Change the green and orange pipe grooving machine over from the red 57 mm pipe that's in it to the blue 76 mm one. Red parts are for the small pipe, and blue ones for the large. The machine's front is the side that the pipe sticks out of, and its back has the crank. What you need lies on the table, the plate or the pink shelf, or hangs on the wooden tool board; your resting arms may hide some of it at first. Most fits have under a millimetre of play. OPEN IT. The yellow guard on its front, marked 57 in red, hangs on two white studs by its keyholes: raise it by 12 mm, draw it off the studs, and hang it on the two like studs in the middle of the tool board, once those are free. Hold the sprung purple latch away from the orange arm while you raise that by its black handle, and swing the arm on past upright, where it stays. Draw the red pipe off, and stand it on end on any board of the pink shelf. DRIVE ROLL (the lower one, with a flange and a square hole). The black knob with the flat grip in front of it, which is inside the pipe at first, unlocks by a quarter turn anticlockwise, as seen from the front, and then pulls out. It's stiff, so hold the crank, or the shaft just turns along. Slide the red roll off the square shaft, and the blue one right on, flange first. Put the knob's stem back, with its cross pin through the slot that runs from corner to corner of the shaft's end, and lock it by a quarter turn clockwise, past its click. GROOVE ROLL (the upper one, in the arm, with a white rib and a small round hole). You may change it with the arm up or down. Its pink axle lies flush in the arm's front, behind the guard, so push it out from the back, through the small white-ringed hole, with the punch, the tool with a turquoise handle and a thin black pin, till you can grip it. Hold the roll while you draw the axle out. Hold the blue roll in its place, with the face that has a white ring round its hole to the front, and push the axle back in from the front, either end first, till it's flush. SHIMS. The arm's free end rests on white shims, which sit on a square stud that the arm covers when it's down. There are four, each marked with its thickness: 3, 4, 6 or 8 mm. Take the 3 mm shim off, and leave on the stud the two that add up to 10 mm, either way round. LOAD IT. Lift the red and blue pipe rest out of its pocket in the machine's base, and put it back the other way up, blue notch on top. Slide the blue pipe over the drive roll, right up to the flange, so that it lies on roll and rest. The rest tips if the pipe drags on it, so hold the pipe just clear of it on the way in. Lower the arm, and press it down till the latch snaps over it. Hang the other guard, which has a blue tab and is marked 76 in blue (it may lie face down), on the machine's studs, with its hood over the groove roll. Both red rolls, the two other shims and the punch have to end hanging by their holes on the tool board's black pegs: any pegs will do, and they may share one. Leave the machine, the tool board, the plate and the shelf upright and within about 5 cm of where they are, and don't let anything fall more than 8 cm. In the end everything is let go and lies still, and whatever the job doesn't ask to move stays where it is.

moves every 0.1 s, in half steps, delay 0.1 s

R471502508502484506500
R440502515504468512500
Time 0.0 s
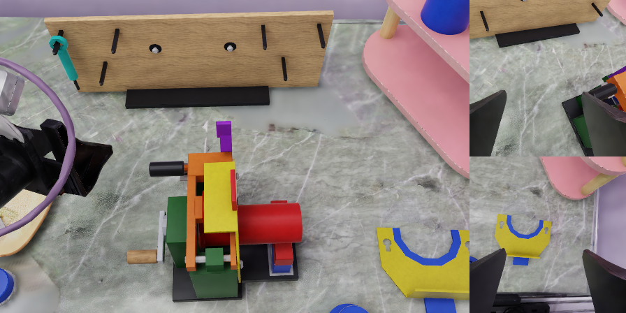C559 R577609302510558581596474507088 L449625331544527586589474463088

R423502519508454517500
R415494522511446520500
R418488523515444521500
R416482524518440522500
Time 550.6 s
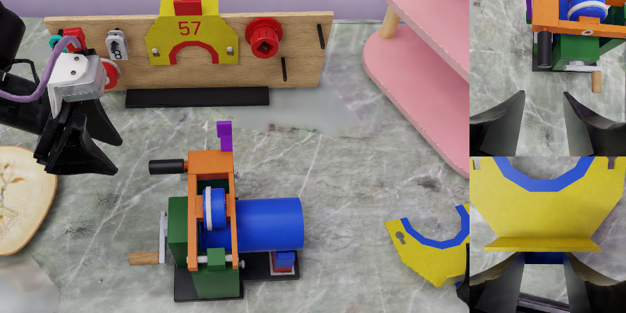C559 R582659295485582556597501524044 L461626325584555498504490401045

hold
hold
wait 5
R511496494488496489500
R520490486474492477500
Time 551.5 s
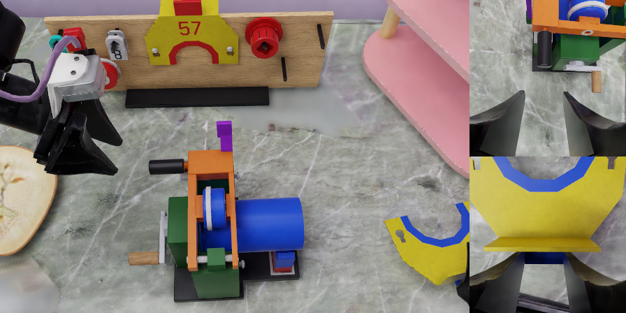C559 R582658295485581556597501524044 L461626325584555498504490401045

R522480490464484468500
R522478492457478463500
R521482491455476460500
R524480488455476457500
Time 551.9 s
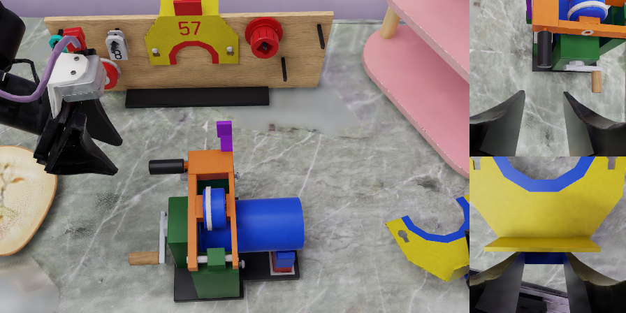C559 R584653297490589545594494533044 L461626325584555498504490401045

R527478489456476456500
R528474490455476454500
R530476489455476454500
R528476487455474454500
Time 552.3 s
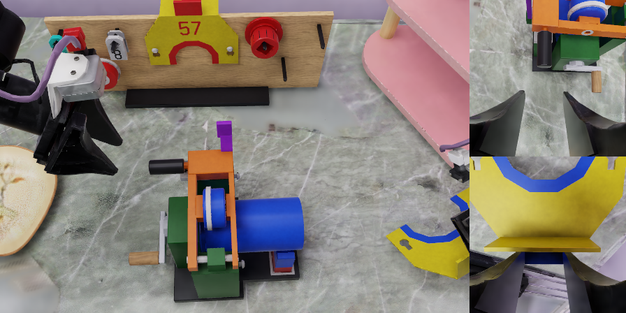C559 R585649299500596528586486548044 L461626325584555498504490401045

R530476486455474454500
R531474488455474454500
R532474489455474454500
R532474489457474453500
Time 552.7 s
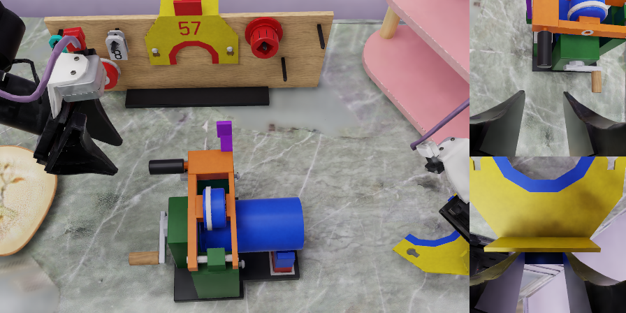C559 R586645301513598513576482562044 L461626325584555498504490401045

R532474489457472453500
R531474490457472453500
R531476490457472453500
R531478490458472451500
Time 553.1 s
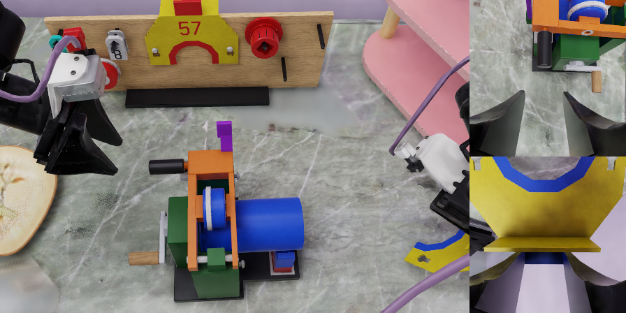C559 R587643304526596501565482574044 L461626325584555498504490401045

R532480489459472453500
R532480489459472453500
R532482489461474455500
R531484488461474455500
